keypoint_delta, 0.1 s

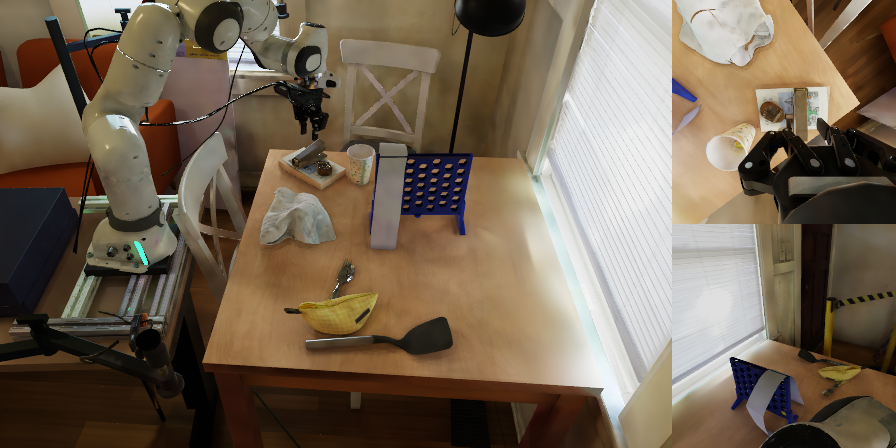R -90 869 1452, -7 99 -7, -72 0 69, 50. Camera 1009, 0 65 76, 100 0 0

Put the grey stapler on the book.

R481481466497503502490498507
